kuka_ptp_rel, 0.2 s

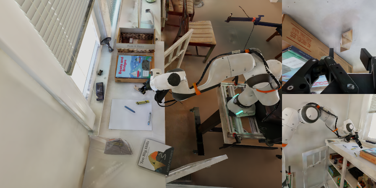R joints 15 27 -9 -88 -29 140 56, 798 47 66, 49 -30 -82, 51 86 -1, 50. Camera 763 595 1024, 4 -46 -89, -100 -9 1

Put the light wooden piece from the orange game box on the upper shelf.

PTP_REL {A1 -0.44, A2 1.33, A3 0.06, A4 0.95, A5 0.35, A6 0.74, A7 -0.73}
GRIP(49.6)
